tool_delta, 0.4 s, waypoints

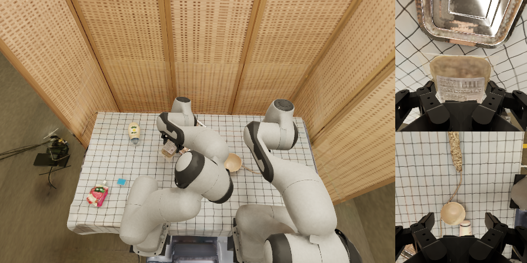R 319 962 483, 1 100 -3, -5 -3 -100, 85. L -122 1156 579, -23 92 -32, 83 1 -55, 75. Camera 1261, 2 86 51, 100 -2 0

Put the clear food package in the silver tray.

L560505483499499501499
